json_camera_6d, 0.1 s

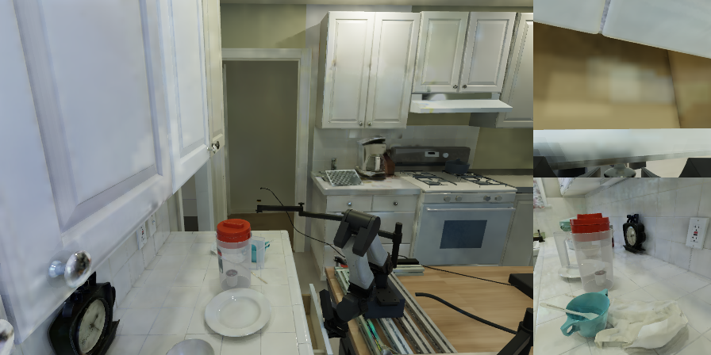R 228 561 1009, -64 63 44, 2 -56 83, 45. Camera 871, 0 -97 -26
{"arm": {"position": [0.228, 0.561, 1.009], "rotation": [-0.766, -0.540, -0.347, 0.020, -0.561, 0.828], "gripper": 0.045}}

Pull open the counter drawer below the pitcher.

{"arm": {"position": [0.232, 0.553, 1.008], "rotation": [-0.778, -0.512, -0.365, -0.016, -0.564, 0.826], "gripper": 0.044}}
